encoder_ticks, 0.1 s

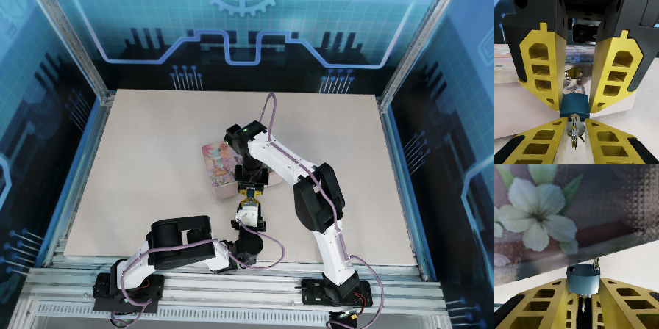R joints 39 124 108 -84 -9 41, 277 -46 91, -23 1 -97, -5 -100 0, 23. L joints -75 128 47 72 -73 -14, 255 -47 74, 100 -4 -6, -4 -99 10, 13. Camera -121 -44 965, 50 1 -87, 3 -100 0
2492,3463,3276,1097,1949,2519,23,1190,3510,2588,2868,1217,1885,13

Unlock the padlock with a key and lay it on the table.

2490,3467,3276,1105,1957,2519,13,1187,3504,2589,2857,1209,1879,32
